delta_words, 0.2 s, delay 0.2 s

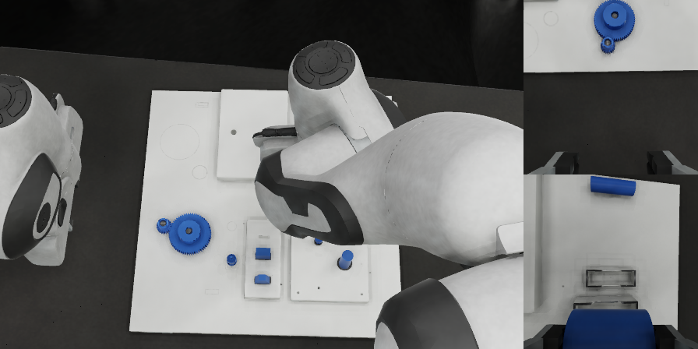R 106 951 403, 14 99 -1, 99 -14 -1, 58. L -260 904 333, 0 100 0, -3 0 -100, 48. Camera 1021, 0 92 38, 100 0 0

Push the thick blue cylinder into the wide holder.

R left 1 down 4 near 4 tipaway 1 close 11 L right 0 open 2
